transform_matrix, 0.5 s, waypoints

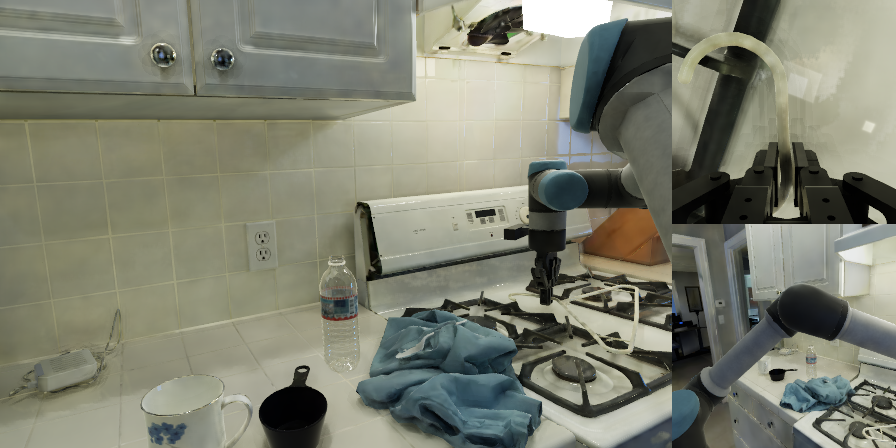R 623 -495 30, -3 0 -100, 22 -97 0, 8. Camera 104 401 359, 83 -54 -16, -55 -84 -4
matrix: 0.974 0.225 -0.032 0.623 0.225 -0.974 -0.003 -0.495 -0.032 -0.004 -0.999 0.030; gripper: 0.008

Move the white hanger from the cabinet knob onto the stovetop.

matrix: 0.975 0.219 -0.033 0.623 0.219 -0.976 -0.004 -0.495 -0.033 -0.004 -0.999 0.025; gripper: 0.000
